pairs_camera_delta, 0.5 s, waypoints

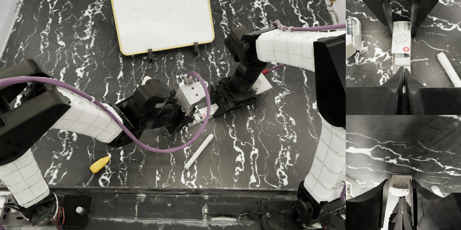R 123 -17 797, -21 55 81, 42 80 -43, 32. L 51 8 766, 79 -11 60, 43 80 -41, 0. Camera 707, 1 -47 -88

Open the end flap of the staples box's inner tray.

R: grip=-2 | L: position x=-17 y=+9 z=+2 rotation rx=-0.7 ry=-0.8 rz=-0.1
